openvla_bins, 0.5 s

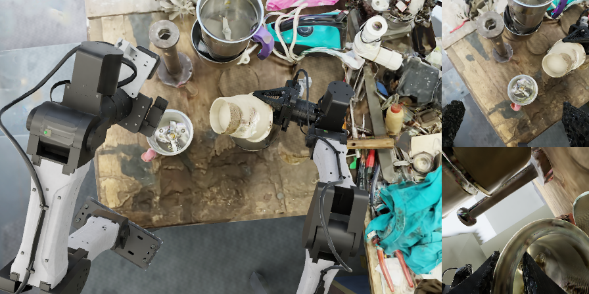R 88 -116 1078, -94 -31 13, -11 66 75, 23. L -147 -96 802, 23 -29 93, 87 48 -6, 94. Camera 1188, 1 -13 -99

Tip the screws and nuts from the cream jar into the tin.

128 128 129 128 128 127 0 128 128 128 128 128 128 255
